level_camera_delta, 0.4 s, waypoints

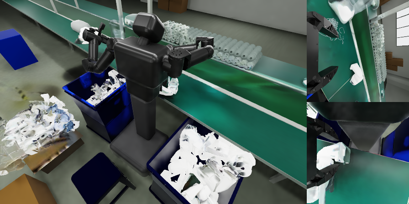R 75 794 884, -3 99 -10, 44 11 89, 82. L -369 632 1356, 73 57 38, 47 0 -89, 94. Camera 847, 0 73 68, 100 0 0

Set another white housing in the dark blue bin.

R498523495499500500501
